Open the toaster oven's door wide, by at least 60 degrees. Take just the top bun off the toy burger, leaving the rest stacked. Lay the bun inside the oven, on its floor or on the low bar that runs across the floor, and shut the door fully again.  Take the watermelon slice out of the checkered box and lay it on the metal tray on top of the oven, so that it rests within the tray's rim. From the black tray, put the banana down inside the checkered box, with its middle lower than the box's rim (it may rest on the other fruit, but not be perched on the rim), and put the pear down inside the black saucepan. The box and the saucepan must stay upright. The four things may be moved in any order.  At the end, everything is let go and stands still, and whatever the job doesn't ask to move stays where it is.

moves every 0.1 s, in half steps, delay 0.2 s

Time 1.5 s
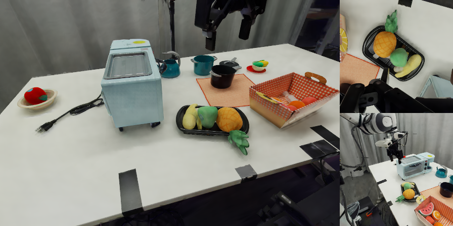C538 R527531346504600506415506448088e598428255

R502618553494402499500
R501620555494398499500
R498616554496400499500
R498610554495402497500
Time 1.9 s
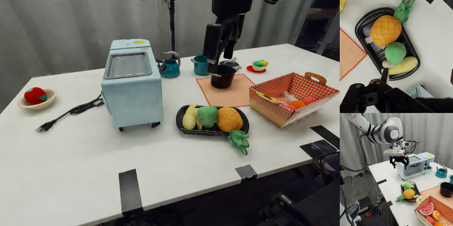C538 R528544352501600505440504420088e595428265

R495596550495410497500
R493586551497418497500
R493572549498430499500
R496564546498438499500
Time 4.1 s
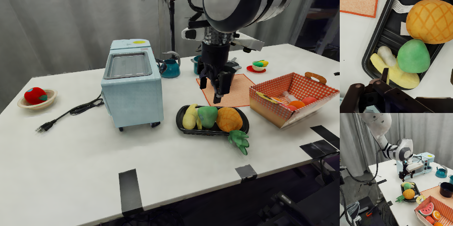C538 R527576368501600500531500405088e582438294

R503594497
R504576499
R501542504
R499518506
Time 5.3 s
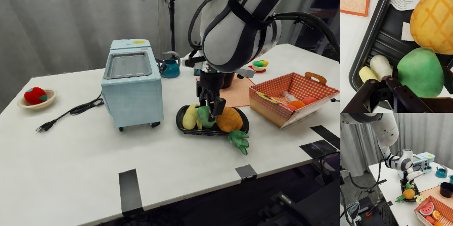C538 R527594367500600499531499405064e578446304

R501498498500500500460
R501498498500500500460
hold
hold
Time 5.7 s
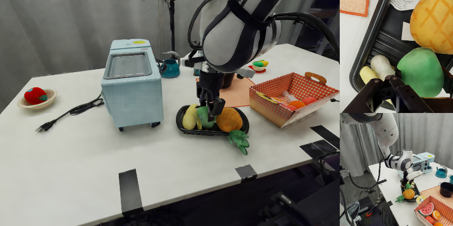C538 R527594368500600500530499405057e577446304

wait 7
R501468498
R501438498
R510396514498512500490
R517364527498520500490
R526350551498530500490
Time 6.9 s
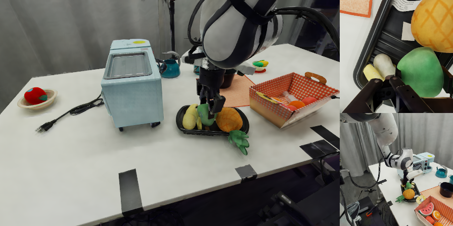C538 R527590368500600500529500404057e579444302

R533348570498538500490
R538364592498544500490
R542382607496548501490
R546410625496548501490
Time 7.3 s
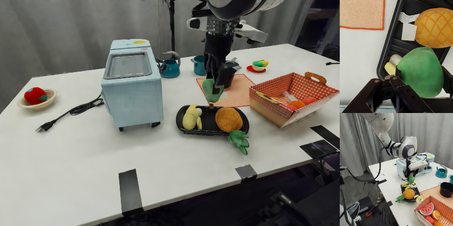C538 R531568376500600501515501401057e584437293

R549432637496548501490
R550462651494548501490
R548488661494546501490
R546518670494546501490
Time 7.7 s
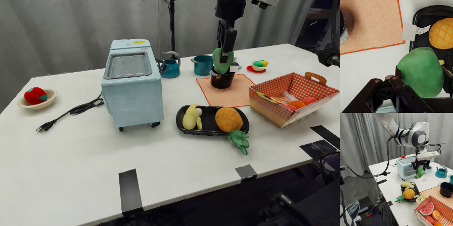C538 R539552390500600502493502400057e588436292

R545538674494544501490
R545558672492544502490
R544570670492544502490
R539582659494542501490
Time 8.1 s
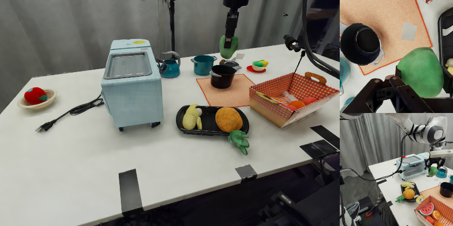C538 R550549414501600502467502406056e587444305

R535588648494540501490
R524588622496534501490
R518582603497528503490
R508562570497518503490
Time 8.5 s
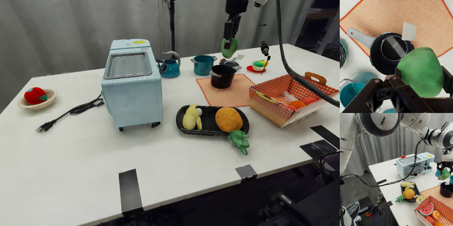C538 R558557434501600501448501415056e586458321

R502542545497510503490
R500526527497506503490
R497518515497504503490
R500516510494504501490
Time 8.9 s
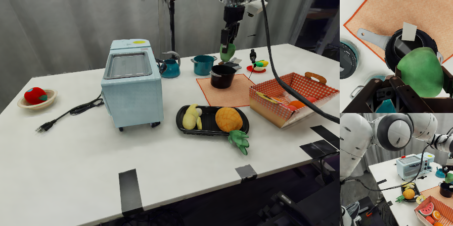C538 R560564443501600501441502419056e585469328

R502520508494502501490
R502520508
R502518508
R501510506
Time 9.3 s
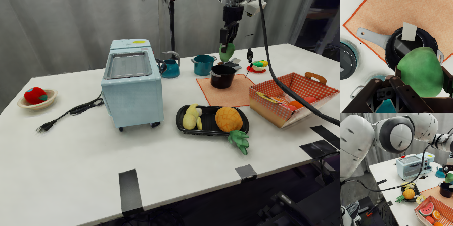C538 R560565444501600500440500420056e585472330

hold
R498494499
R497492497
R497494495
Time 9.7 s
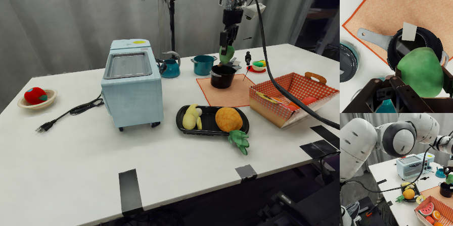C538 R560567446501600499439500421056e585475331

R499498494
R501498494
R503498495
R503498495
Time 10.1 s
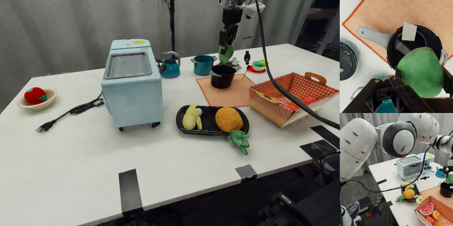C538 R559566446500600499439499420056e585475331

R503498495
R501498496
R501498494
R503526493
R504554493
R505590495
R504614501
R502622508
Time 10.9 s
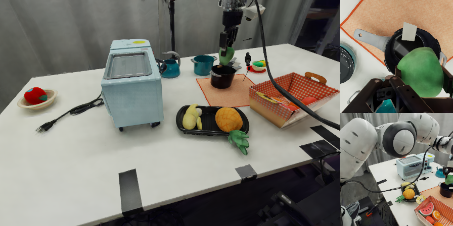C538 R560569444500600498439498420056e585475332

R501618512
R499592515
R498570517506500501490
R498540519506500501490
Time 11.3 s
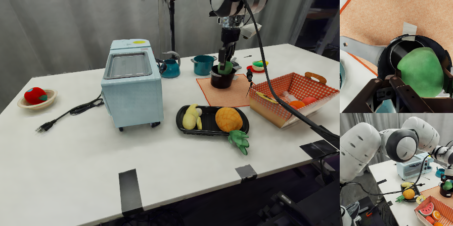C538 R561585442500600497439497421056e585480333

R498522519506500501490
R498512519
R498508519
R498508519506500501515
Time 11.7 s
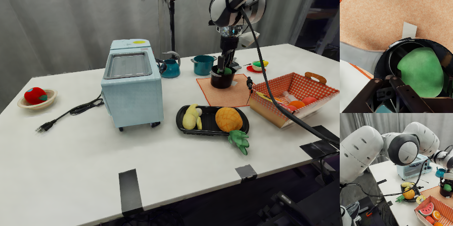C538 R561591442500600497439498421056e585483335

R498508519506500501515
R499510515504500499515
R498510511502500500509
R500508508
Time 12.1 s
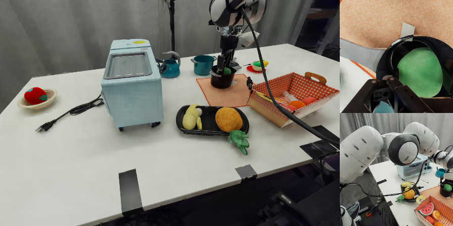C538 R560591444500600498439499421067e585483335

R500504508
R499500506
R500498502
hold
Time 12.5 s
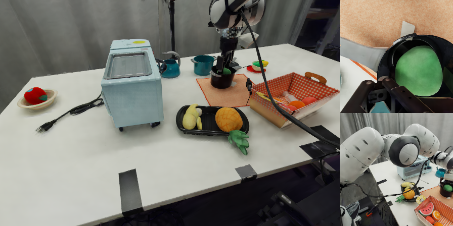C538 R560593444500600499439499421071e585484335

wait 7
R503464493
R506430490499504502500
R525390459492516510500
R544362426488526517500
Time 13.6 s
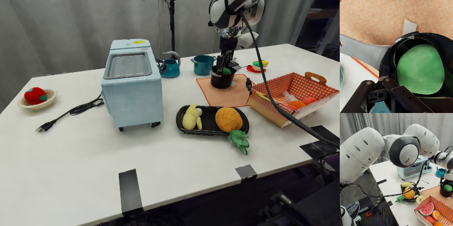C538 R560591445500600500440500420071e585483335

R564362386483536525493
R577370355483542531493
R586402326481544533491
R591428308483544533500
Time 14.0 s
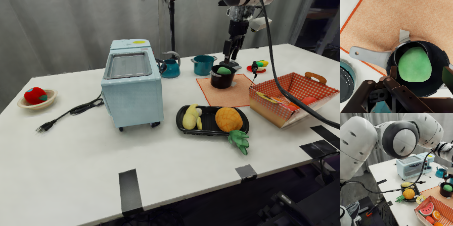C538 R567574441492600497431492428067e590471330

R593462299485542532495
R593484301491540531500
R592510308495540532500
R592526314497540531500
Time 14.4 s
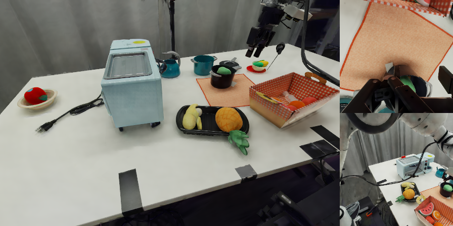C538 R581564419475596490420474446059e601451316

R585544330501540531500
R579554348503538528500
R562556379505532521500
R550552406504528518500
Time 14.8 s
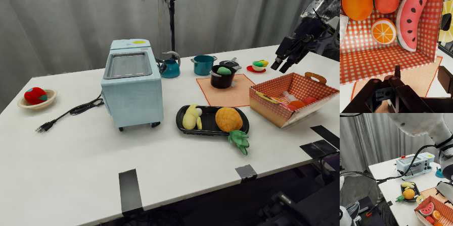C538 R595570395457590492417457464058e607441304

R530530444506518509500
R516508472507512504500
R508494492506508501500
R504488501508506498500
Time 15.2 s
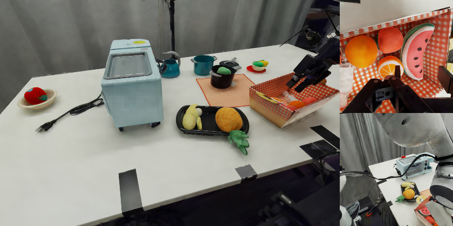C538 R602578381448585497418449475058e611439301

R504486501508504498500
R504486501506504499500
R503490497506504499500
R503494497
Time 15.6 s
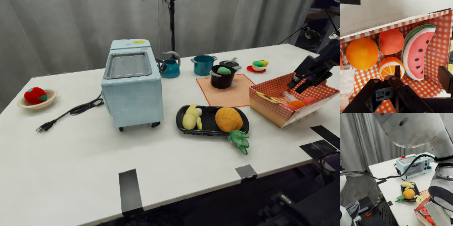C538 R603578380448585498418449475058e611439300

R503498497
hold
hold
hold
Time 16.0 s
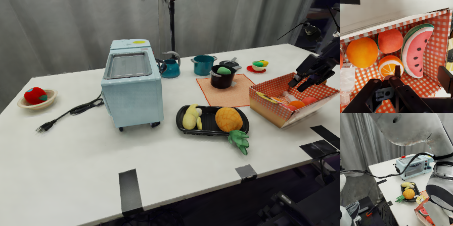C538 R603577380448586501417450475058e610438298

hold
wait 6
R486524503
R472548504
R460570503
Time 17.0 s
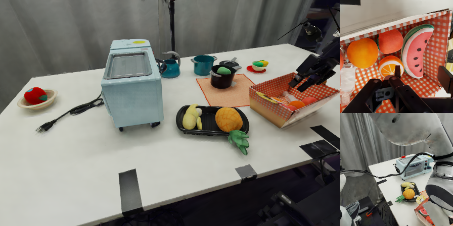C538 R603577380448586501417450475058e610438298

R453584501498500500500
R451588499
R451586501
R458572506
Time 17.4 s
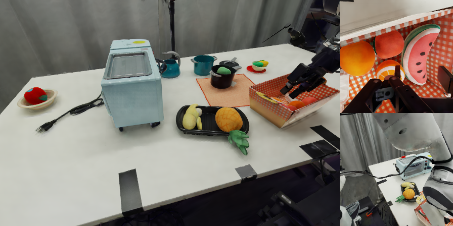C538 R599584380449586502417450475058e610440303

R465558510
R477534514
R486522510
R492512508
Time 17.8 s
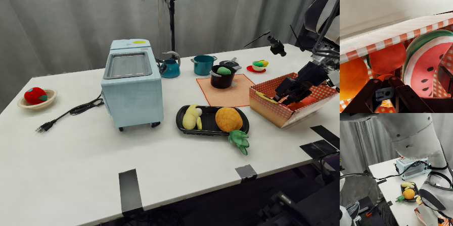C538 R592596379449586501416451476058e609445310

R494506510
R494504510500500502460
R494504510500500502460
R496504507500502502460
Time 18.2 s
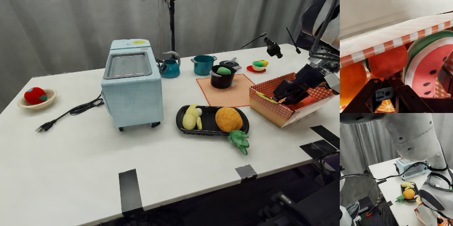C538 R591597379449586501416451476058e609446311

R499504506500502502460
R499504504500502502460
R499504504500500500460
R499504504
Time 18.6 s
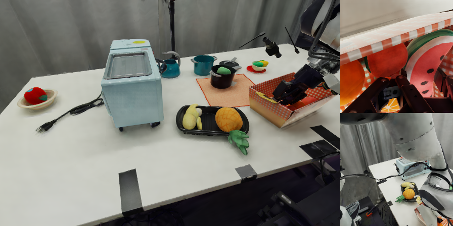C538 R591597380448586501417450476043e609447312

R501502504
R500502502
hold
hold
